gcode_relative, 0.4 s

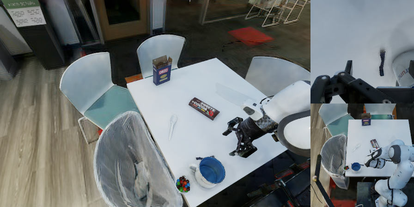R 407 157 86, 12 33 -94, -89 45 5, 88. Camera 286 562 672, 59 -29 -76, -43 -90 2

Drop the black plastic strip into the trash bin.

G91 G1 X-13.5 Y6.6 Z2.0 A0.8 B-1.1 C2.5 S88.2
